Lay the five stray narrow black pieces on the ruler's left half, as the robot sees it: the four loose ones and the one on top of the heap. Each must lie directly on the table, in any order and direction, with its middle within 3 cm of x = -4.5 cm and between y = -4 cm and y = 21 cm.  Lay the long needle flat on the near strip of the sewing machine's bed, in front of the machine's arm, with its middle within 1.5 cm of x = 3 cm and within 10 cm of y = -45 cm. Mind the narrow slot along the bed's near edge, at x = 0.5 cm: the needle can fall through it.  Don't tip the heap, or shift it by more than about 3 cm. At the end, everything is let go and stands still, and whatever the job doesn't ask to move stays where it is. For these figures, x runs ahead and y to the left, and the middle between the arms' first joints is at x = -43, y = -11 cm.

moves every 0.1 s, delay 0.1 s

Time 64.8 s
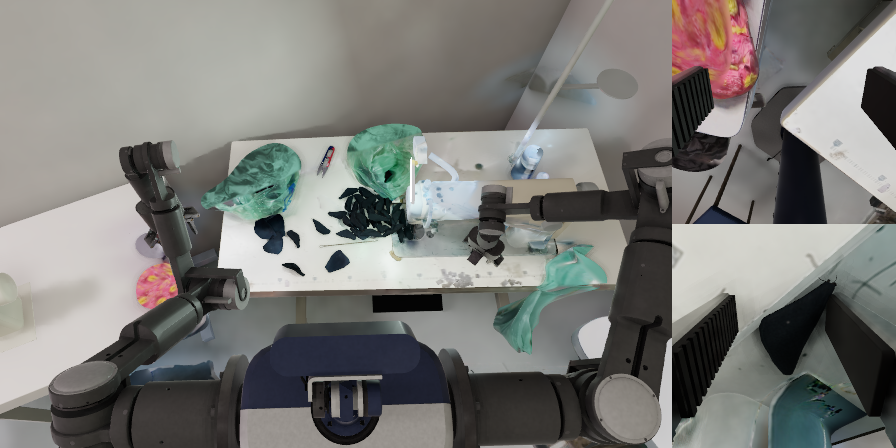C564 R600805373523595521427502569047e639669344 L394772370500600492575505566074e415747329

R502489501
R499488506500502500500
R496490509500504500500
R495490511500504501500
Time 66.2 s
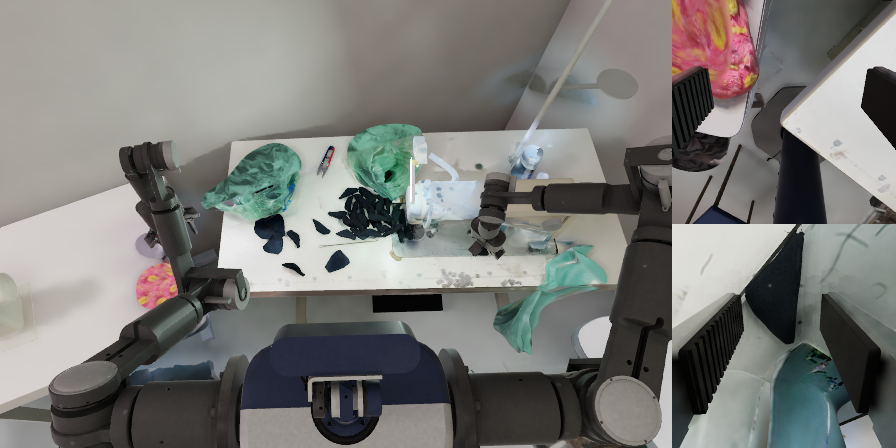C564 R601802377524595519434502575042e639666344 L394772370500600492575505566074e415747329

R503508502
R502506500500500500495
R501504500500500500495
R501502500500500500494
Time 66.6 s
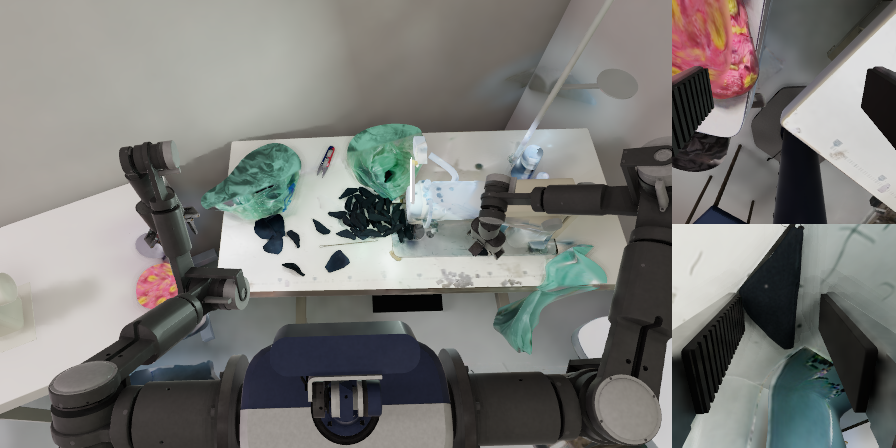C564 R602804378524595519434502575039e639668344 L394772370500600492575505566074e415747329

R501501500
R501501500
R500501500
R500501500500500500495
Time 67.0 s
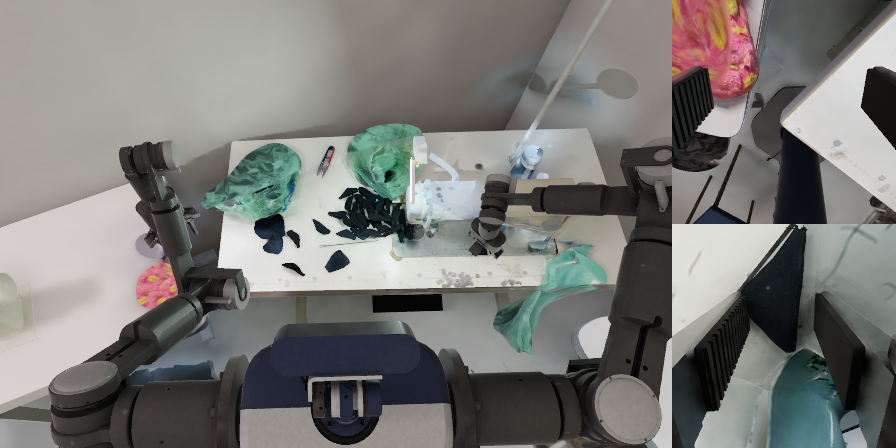C564 R602804378524595519434502575035e639668344 L394772370500600492575505566074e415747329

R500501500500500500495
R501501500500500500493
hold
R500502500500501500495
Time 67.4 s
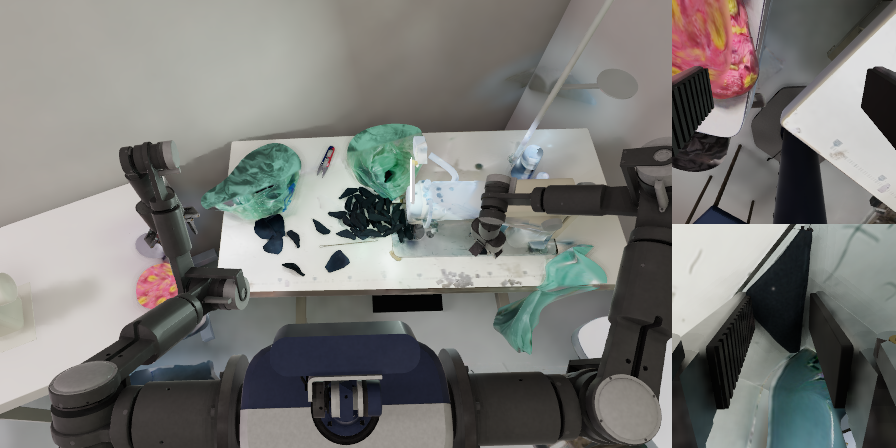C564 R603804378524595519434502575029e639668344 L394772370500600492575505566074e415747329

hold
R501501499
Re497496501
R500499500e497495501
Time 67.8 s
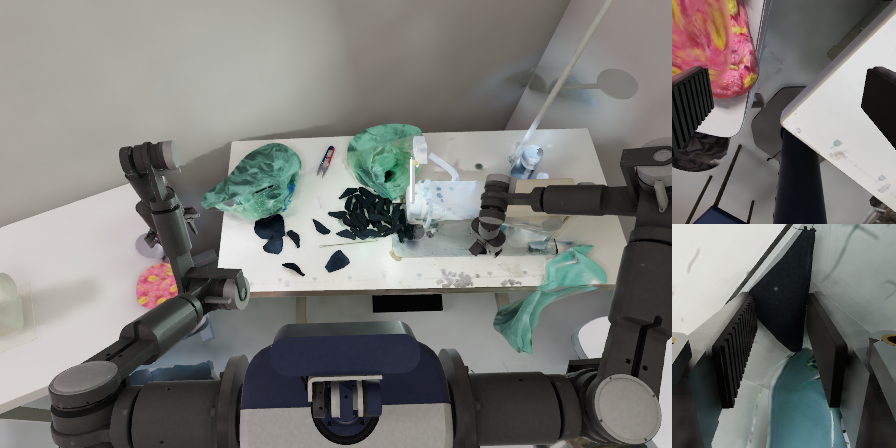C564 R603804379524595519434502575027e639668344 L394772370500600492575505566074e415747329

R501497500
R499493498
R497489498
R496487498
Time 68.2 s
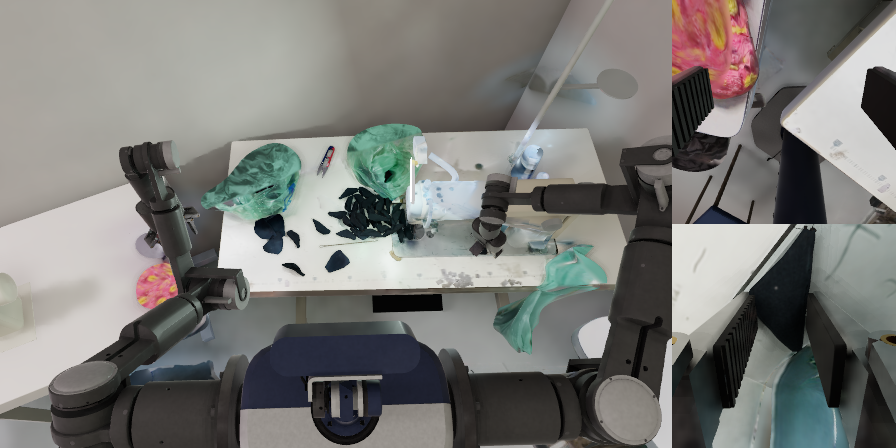C564 R603803378525595518434502575027e638666344 L394772370500600492575505566074e415747329

R496486498
R497489499
R498494500
hold
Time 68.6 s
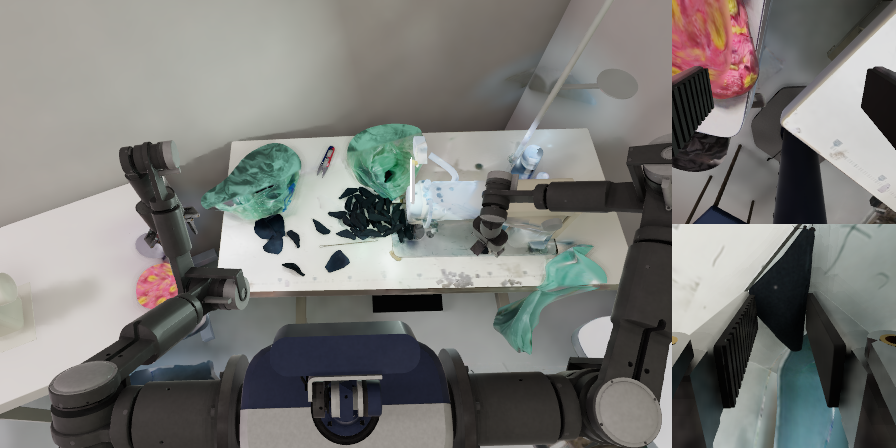C564 R602799377525595518434503575027e638663343 L394772370500600492575505566074e415747329

hold
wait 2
R461499481496492502500e485503509
R395493437490476505500e455509523
R389488425489473506500e448511524
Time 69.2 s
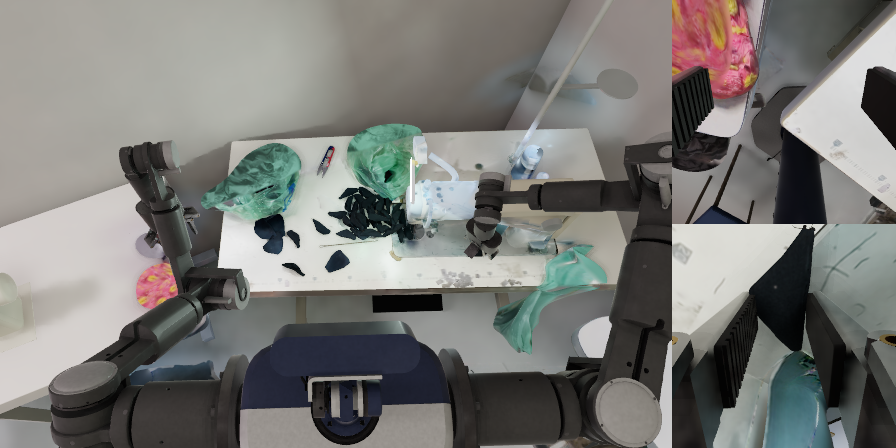C564 R590797370522596517428505569027e635663345 L394772370500600492575505566074e415747329

R444494459494485504500e473506512
R488499492499497501500
hold
hold
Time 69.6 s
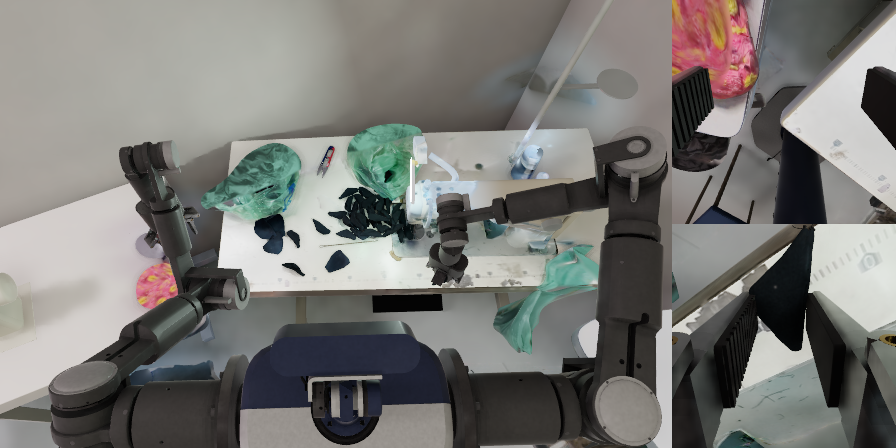C564 R568794354514598512416506554027e622666350 L394772370500600492575505566074e415747329

hold
R494501504501501500500e495502502
R477501515503504501500e483509507
R453502527505508503500e468518512
R430503532505512505500e454527515
R411503528505515508500e442534514
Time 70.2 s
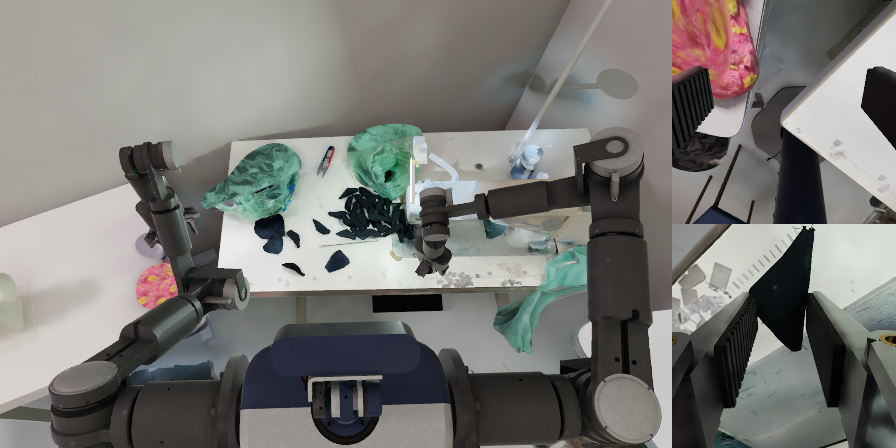C564 R555795362514598516422501563027e613671353 L394772370500600492575505566074e415747329

R398502518503518509500e434539509
R394501505499521510500e428542503
R395502489496523510500e428542495
R404502476493523509500e431540488
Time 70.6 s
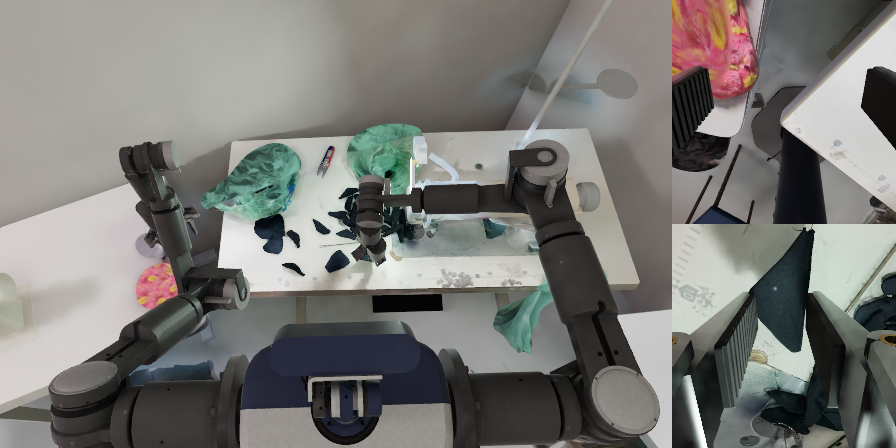C564 R514795369506598516446490584026e587686355 L394772370500600492575505566074e415747329

R416501466491521507500e438534483
R433500463490518505500e447527482
R451500466491513504500e461519484
R471501478494508502500e477511489
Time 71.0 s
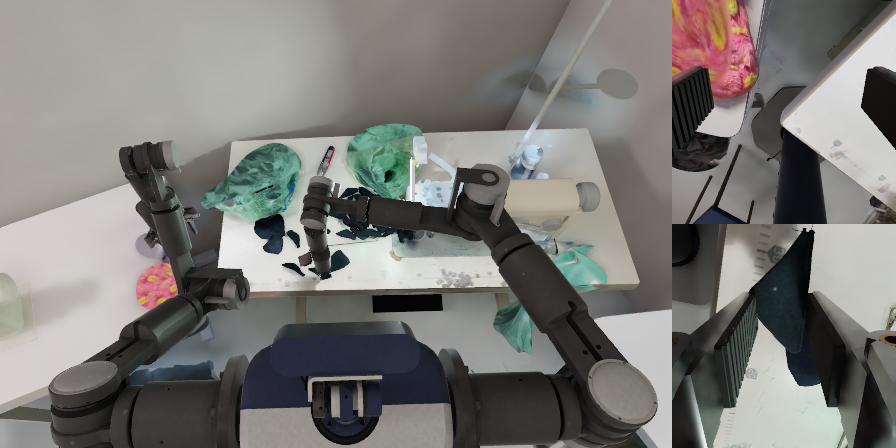C564 R483795357501600503475497597026e563699349 L394772370500600492575505566074e415747329

R489501490498503500500e490504495
R497500497
hold
hold
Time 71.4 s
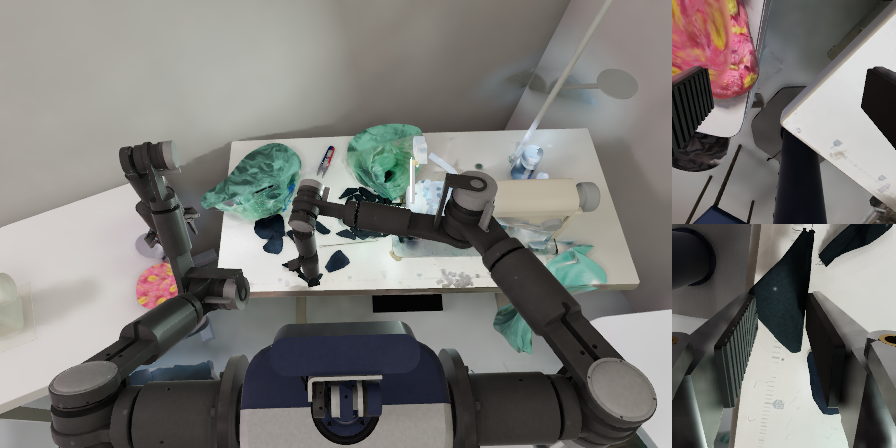C564 R478795353500600500480500598026e558702347 L394772370500600492575505566074e415747329

hold
R500505499500502500500
R500510499500503500500
R500511499500503500500
R500510498500503500500
R500509498500503500500e501514497
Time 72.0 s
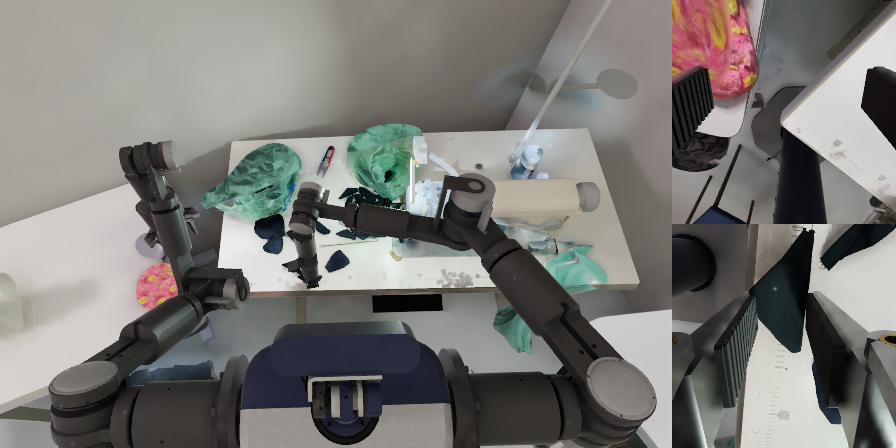C564 R478798352500600500484500599026e558704346 L394772370500600492575505566074e415747329

R500507499e501514497
R499506497
R500506499
R500503499499500500509
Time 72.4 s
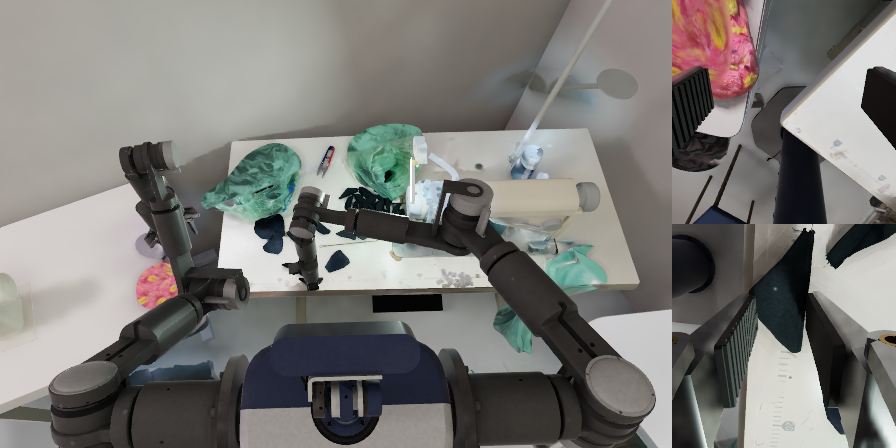C564 R478801352500600500486500599026e558708345 L394772370500600492575505566074e415747329

R500501499499500500509
R500500500500500500507
hold
hold
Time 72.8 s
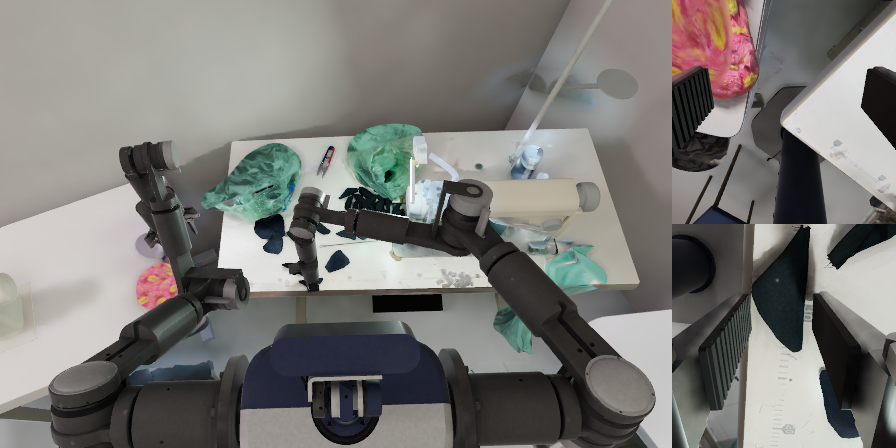C564 R478802352500600500486500599034e558708345 L394772370500600492575505566074e415747329

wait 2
R500495500
R500489500
R500487501500500500515
R500486501500501500515e501500501
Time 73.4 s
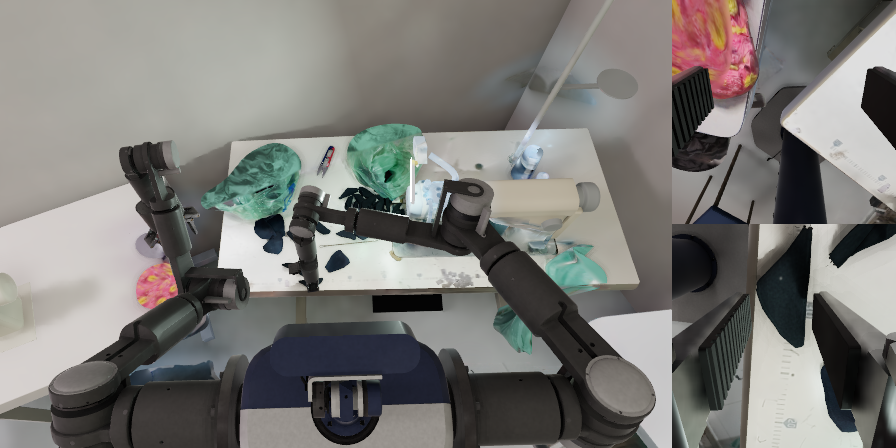C564 R478800352501600499486501599036e558707345 L394772370500600492575505566074e415747329

R500489501500501500510e501503500
R498496500
hold
hold
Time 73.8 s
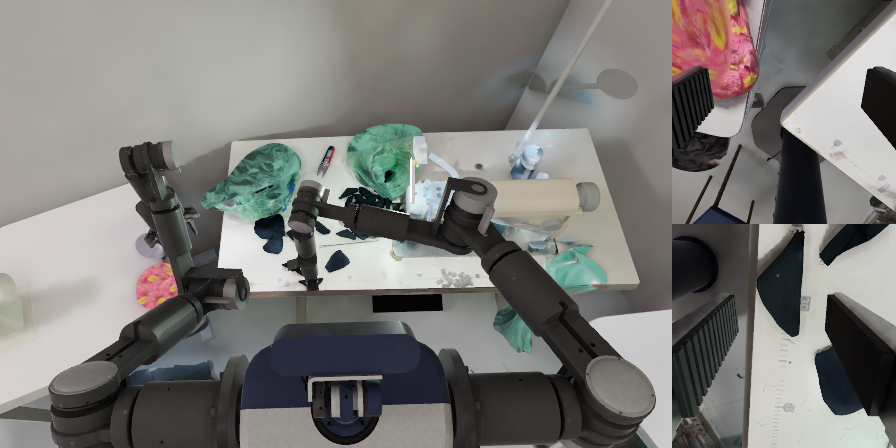C564 R478796352500600499487501599047e560707346 L394772370500600492575505566074e415747329

hold
R510498516501504500500e510502504
R537493556501516501500e531505511
R573488595500530501500e555508516
R604486608499537500500e567508515
R610487592499534500500e564505511
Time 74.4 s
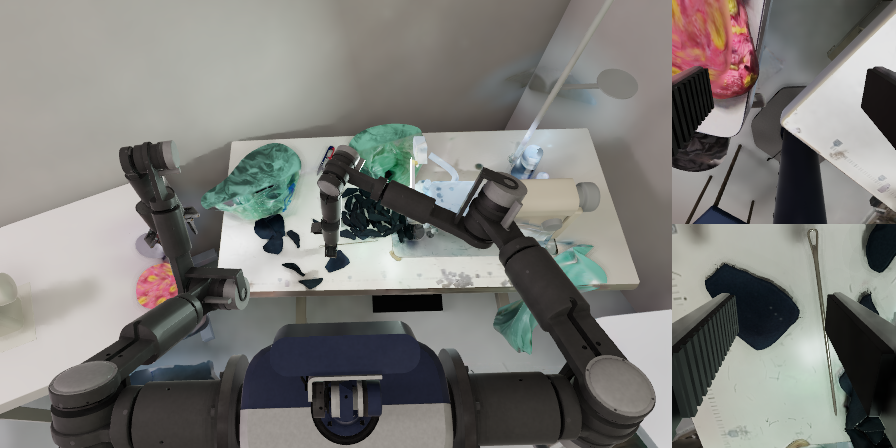C564 R498792380500600501516499599047e572709350 L394772370500600492575505566074e415747329

R581491558499523500500e546503505
R536497522500510500500e521501502
R507500504
hold
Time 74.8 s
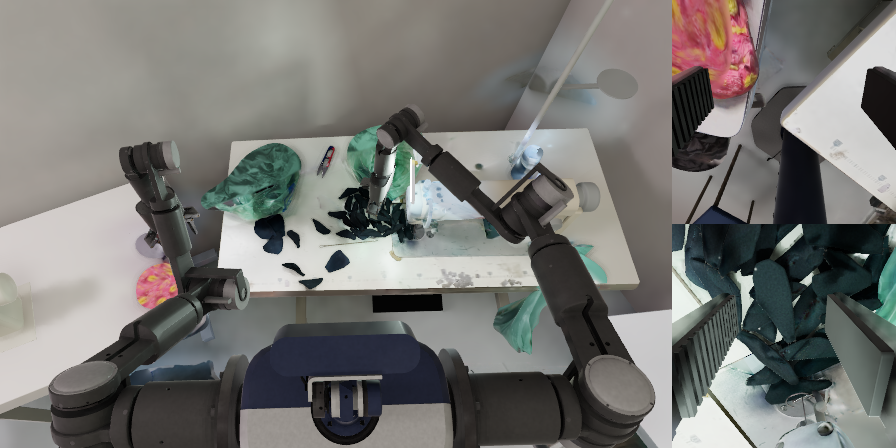C564 R525788402500600500543500590047e588710353 L394772370500600492575505566074e415747329

hold
hold
R500506499500497500491
R499512498500494500491
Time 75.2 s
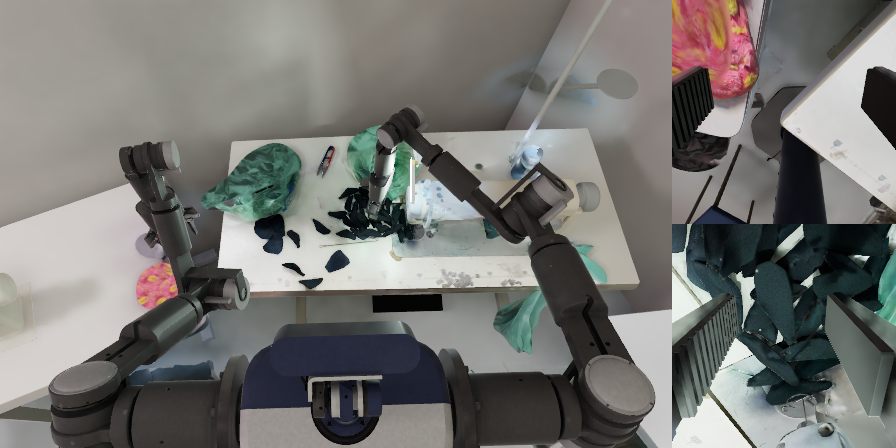C564 R524789402500600500542500591046e588710353 L394772370500600492575505566074e415747329

R499513497499494500494
R499513498499493500500
R498513498500493500500
R498512498500494500500
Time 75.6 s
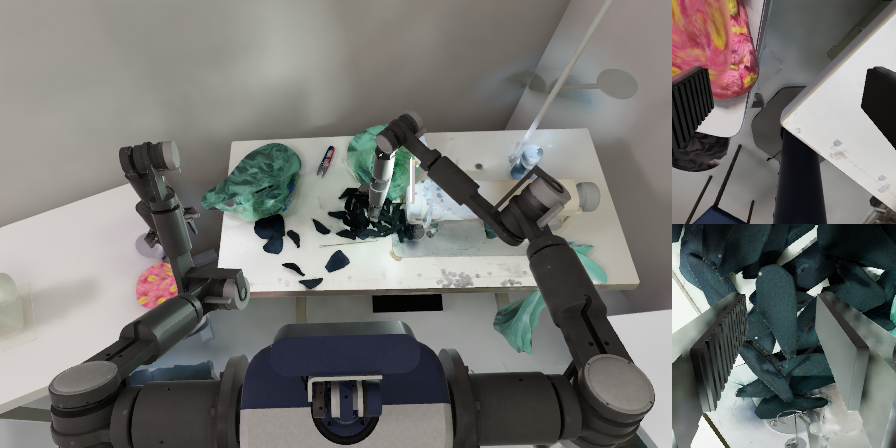C564 R524794401499600500533500595037e588712352 L394772370500600492575505566074e415747329

R499508498500497500500
R500507499
R501508500
R500506500500500500494
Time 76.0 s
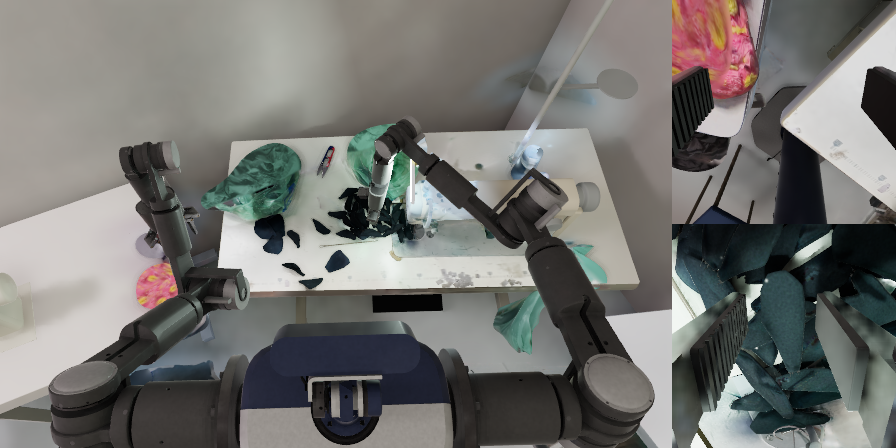C564 R523797401499600500529500596037e588714351 L394772370500600492575505566074e415747329

R500504499500500500494
R500502499500500500493
R500501500
hold
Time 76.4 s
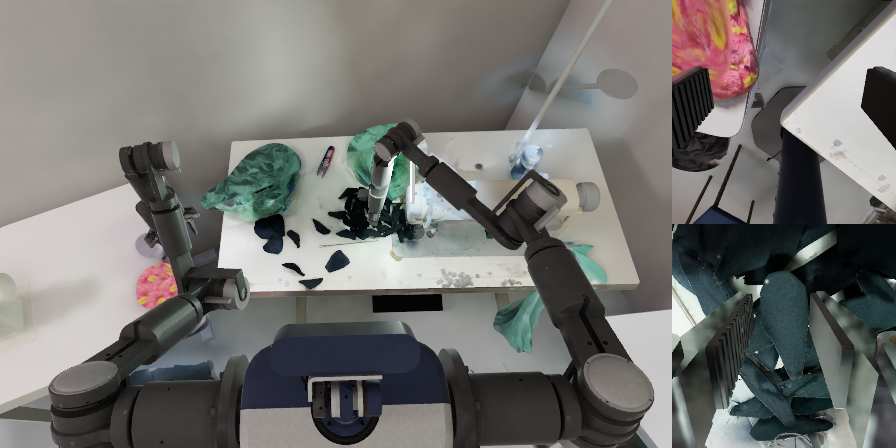C564 R523799400499600500529500596030e588715351 L394772370500600492575505566074e415747329

R500501500
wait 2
R500501500500500500493
R500501500500500500493
R500501500500500500493
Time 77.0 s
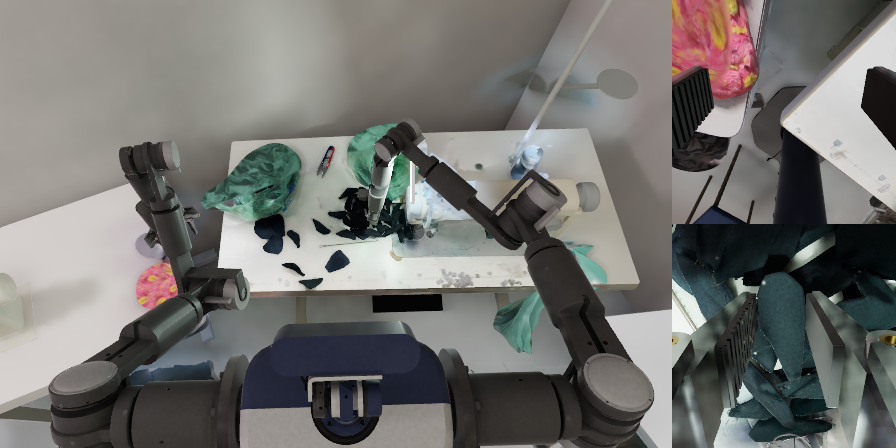C564 R523799401499600500529500596025e588715351 L394772370500600492575505566074e415747329

R500501500500500500495
hold
hold
R500499500500500500507
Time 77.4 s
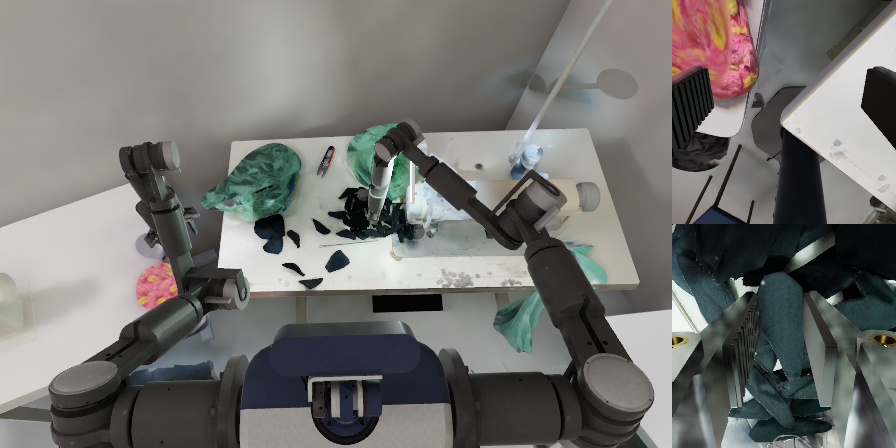C564 R523799401499600500529500596023e588715351 L394772370500600492575505566074e415747329

R500497500
R500492500
R500487500
R500485501
R500485501
R500488501
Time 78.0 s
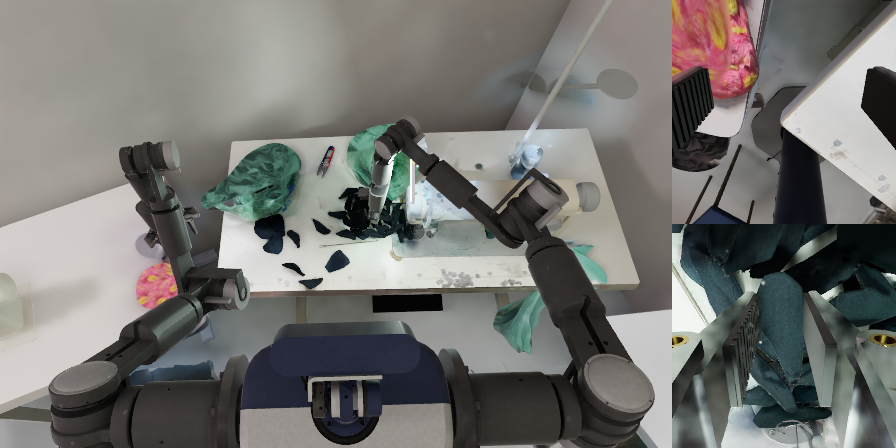C564 R524796400500600499528500596023e588713351 L394772370500600492575505566074e415747329

R500494502
R500498501
hold
hold
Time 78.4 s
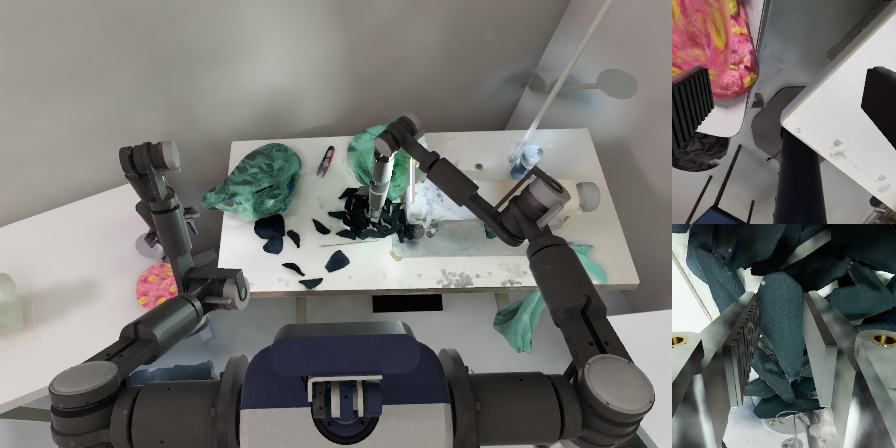C564 R524794400500600500528500596023e587712352 L394772370500600492575505566074e415747329

R486497491501500498500e489501499
R457492470504501495500e466504495
R434485455508501494500e450506491
R442485461508499497500e458504490
R471493480503498500500e481502495
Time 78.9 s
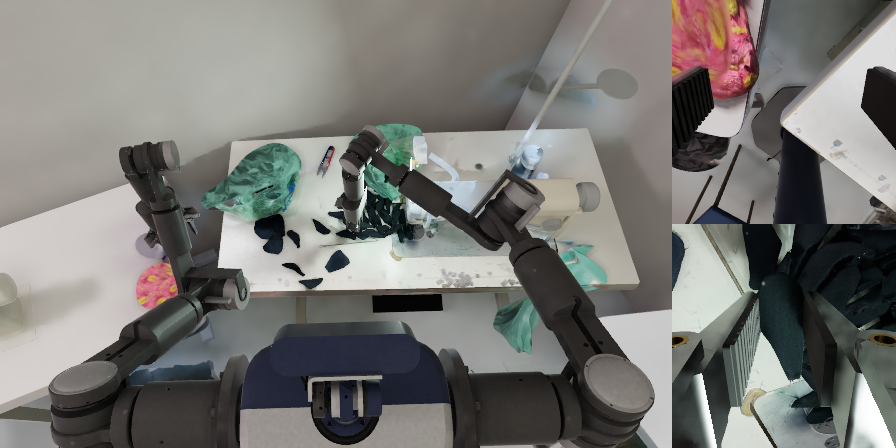C564 R507788388506599508532491594023e576713350 L394772370500600492575505566074e415747329

R494499495
hold
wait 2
R489505494500502502500e495506497
R462515477499506507500e484522487
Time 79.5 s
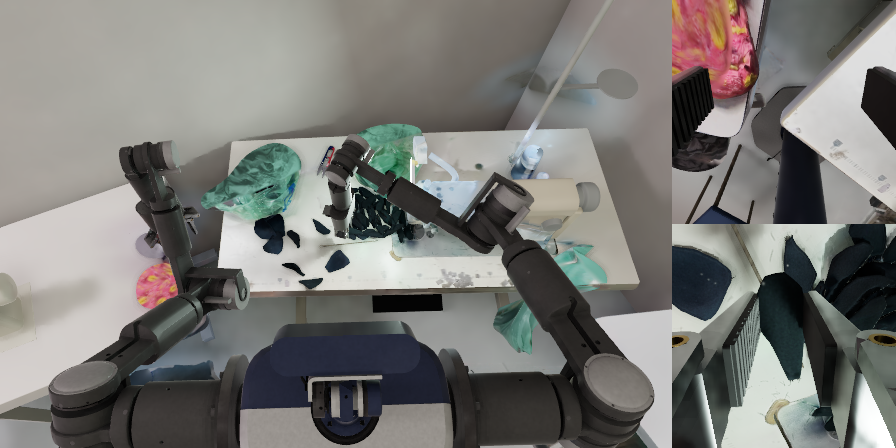C564 R502788385506599509531489594023e571715347 L394772370500600492575505566074e415747329

R432524454498511513500e471540475
R414524439495516518500e465548464
R412516435492518520500e464546459
R426507443492516517500e469537461
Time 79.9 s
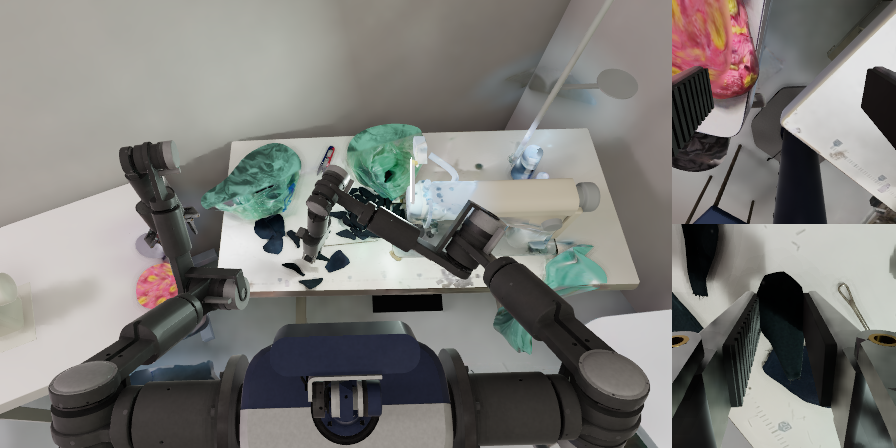C564 R475796367488599507552501585022e561729338 L394772370500600492575505566074e415747329

R454501462494510511500e480522473
R481500483497504505500e492509488
R496500496
hold
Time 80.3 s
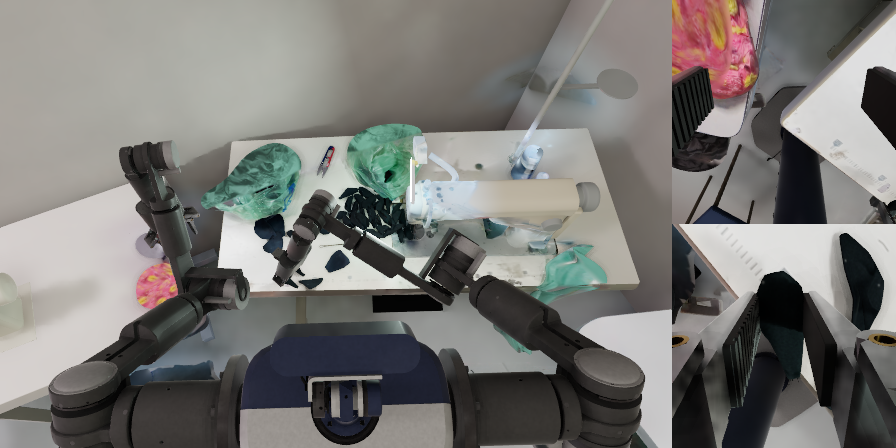C564 R459797353475597502561514578022e553738327 L394772370500600492575505566074e415747329

hold
hold
R500505500
R500510500
R501511500
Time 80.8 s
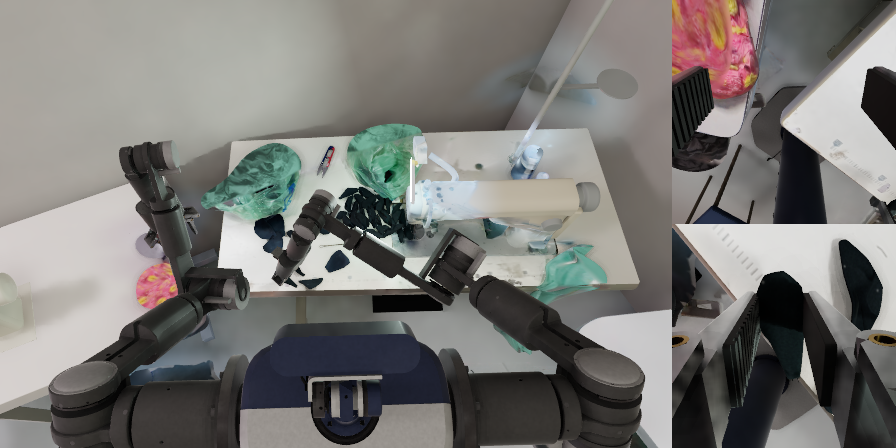C564 R458797354474597502562514577022e554738327 L394772370500600492575505566074e415747329

R501510500e504497505
R500509500e505495506
R502507502
R501506500
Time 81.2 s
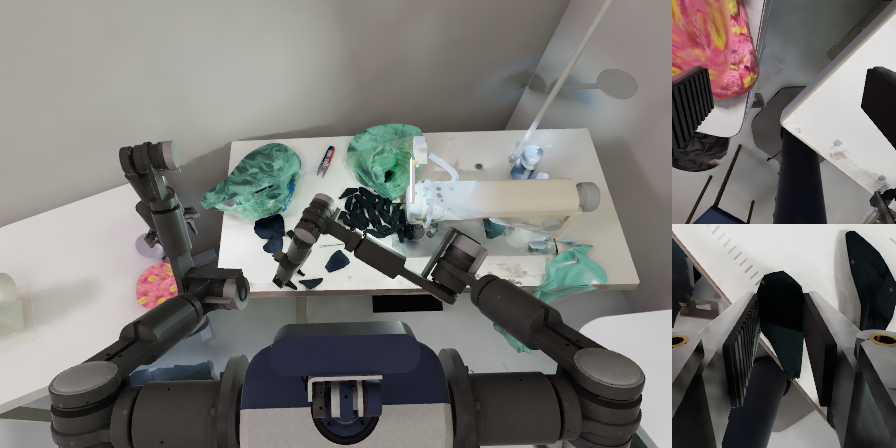C564 R458802353474597502562515577022e555738328 L394772370500600492575505566074e415747329

R501504500500500500514
R501501500500500500512
R500500500500500500509
hold
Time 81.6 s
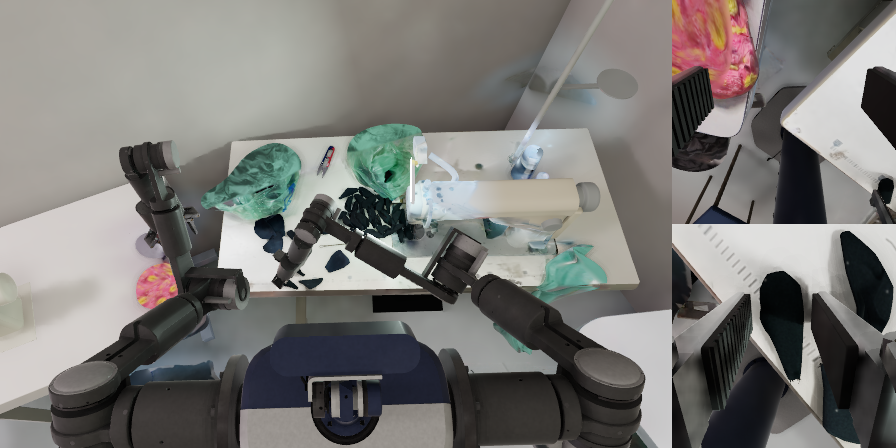C564 R458802354474597503562514577033e555738328 L394772370500600492575505566074e415747329

hold
hold
R500494500
R500489500
R500487500e501488510
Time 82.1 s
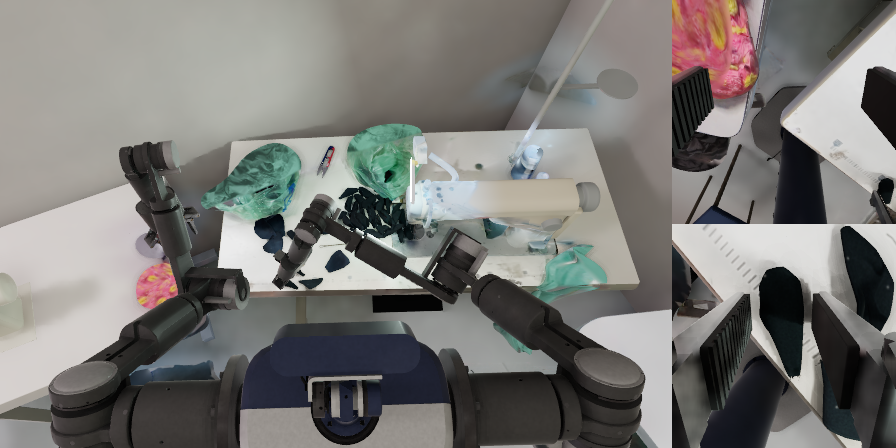C564 R459802354475597502562514577033e555738329 L394772370500600492575505566074e415747329

R500486500e501486511
R501490504
R500495502
hold
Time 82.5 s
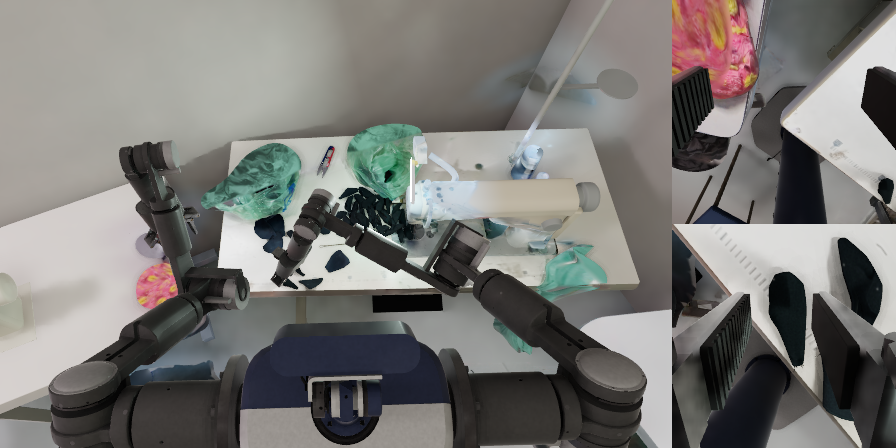C564 R458797354474597502562515577033e556735331 L394772370500600492575505566074e415747329

hold
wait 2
R501501500500498499500e499497502
R503502499500493497500e499492505
R508504498501487496500e501486510
